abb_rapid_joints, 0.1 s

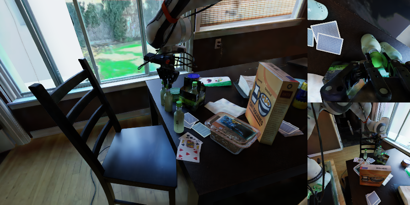R joints 7 44 -5 -84 5 127 73, 718 38 159, -1 2 -100, 95 31 0, 26. Camera 95 396 514, 78 -33 -53, -44 -89 -8
MoveAbsJ [7.0,43.8,-5.4,-83.8,5.5,127.2,72.8], vmax, fine, tool0;
g_MoveTo 25.7;

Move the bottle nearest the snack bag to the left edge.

MoveAbsJ [8.2,42.9,-6.3,-85.7,4.5,128.5,74.8], vmax, fine, tool0;
g_MoveTo 0.0;
